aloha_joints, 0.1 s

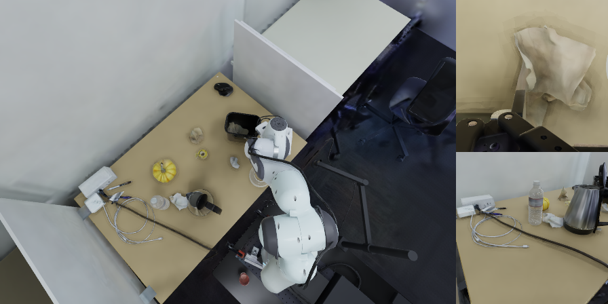R joints -10 10 -35 -128 10 136 -83, 384 -373 101, -1 1 -100, -52 85 1, 84. Camera 273 49 1300, 21 -22 -95, -75 -66 -1
[-0.169, 0.167, -0.608, -2.241, 0.168, 2.368, -1.450, 0.96]

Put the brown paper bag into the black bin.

[-0.181, 0.205, -0.603, -2.186, 0.196, 2.348, -1.474, 0.96]
